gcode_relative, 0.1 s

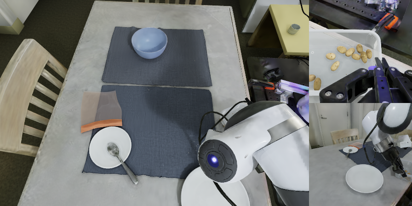R 254 147 43, -61 -28 -74, -41 91 0, 5. Camera 560 297 595, 4 -46 -89, -100 -7 0

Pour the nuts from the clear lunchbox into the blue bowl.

G91 G1 X0.4 Y-0.4 Z13.1 A0.3 B-0.2 C-0.3 S0.3
